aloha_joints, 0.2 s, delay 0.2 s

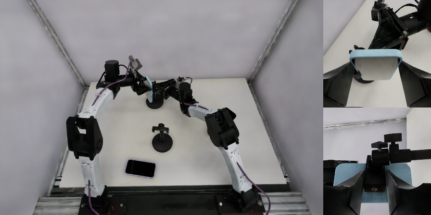R joints 24 144 103 39 -25 96, 563 70 176, 64 77 -1, -8 6 -100, 35. L joints -8 121 105 -9 55 18, 537 107 237, 40 -87 -27, -90 -43 3, 76. Camera -81 20 904, 57 2 -82, -1 -100 -2
[-0.137, 2.114, 1.837, -0.151, 0.968, 0.319, 0.83, 0.419, 2.510, 1.804, 0.687, -0.444, 1.671, 0.38]

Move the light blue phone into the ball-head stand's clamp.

[-0.152, 2.152, 1.908, -0.212, 0.974, 0.301, 0.39, 0.418, 2.514, 1.811, 0.686, -0.457, 1.671, 0.00]
